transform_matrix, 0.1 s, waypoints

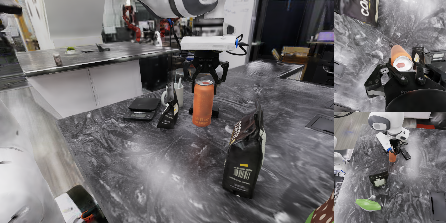R 531 -68 159, 0 1 -100, -42 91 1, 66. Camera 21 -360 377, 66 60 -45, 66 -75 -3
matrix: -0.906 -0.423 0.003 0.531 -0.423 0.906 0.009 -0.068 -0.006 0.007 -1.000 0.159; gripper: 0.066

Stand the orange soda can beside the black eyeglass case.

matrix: -0.901 -0.435 0.008 0.534 -0.435 0.901 0.008 -0.070 -0.010 0.004 -1.000 0.170; gripper: 0.026
